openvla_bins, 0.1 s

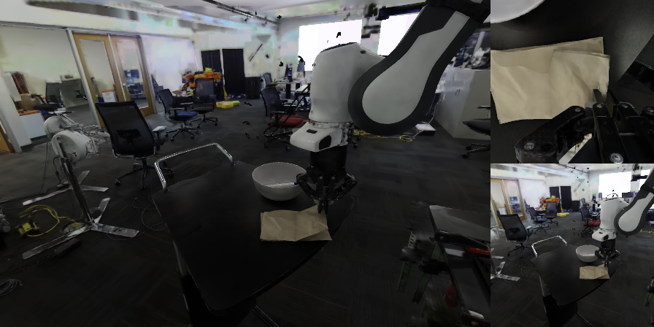R 186 105 553, 6 91 42, 98 2 -18, 8. Camera 401, -5 -91 -42

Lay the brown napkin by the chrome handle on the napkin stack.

129 133 130 128 128 128 1
